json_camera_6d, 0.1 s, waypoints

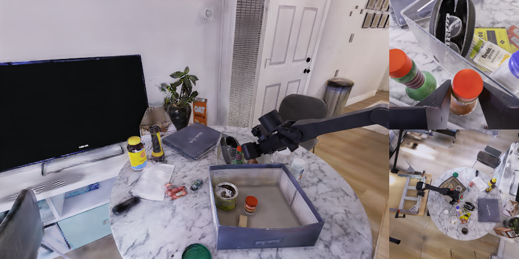R 252 93 787, -26 34 91, 93 -18 33, 23. Camera 599, -1 -89 -46
{"arm": {"position": [0.252, 0.093, 0.787], "rotation": [-0.275, -0.924, 0.266, 0.926, -0.180, 0.331], "gripper": 0.023}}

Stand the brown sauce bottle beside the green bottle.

{"arm": {"position": [0.252, 0.093, 0.788], "rotation": [-0.276, -0.924, 0.266, 0.926, -0.182, 0.331], "gripper": 0.000}}
